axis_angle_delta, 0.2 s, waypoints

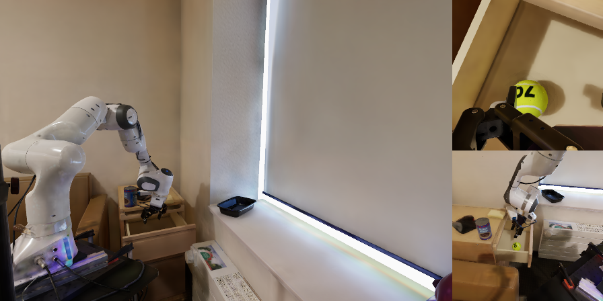R 585 152 -66, 5 40 -91, 97 -24 -5, 86. Camera -374 -823 518, 88 45 -12, 46 -89 2

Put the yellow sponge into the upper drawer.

position: 3.6 -1.4 8.6; rotation: 0.00 -0.01 -1.00 10.0
